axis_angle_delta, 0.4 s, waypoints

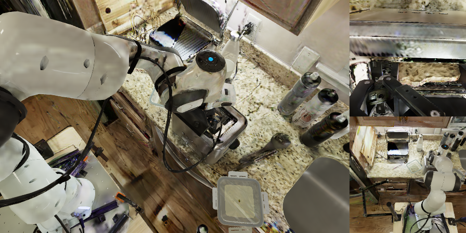R 522 -147 173, 9 1 -100, -1 100 0, 81. Camera 196 -345 872, 32 35 -88, 73 -68 0

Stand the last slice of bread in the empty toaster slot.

position: 0.2 -0.4 -1.0; rotation: -0.24 0.37 -0.90 1.6; gripper: 8.0
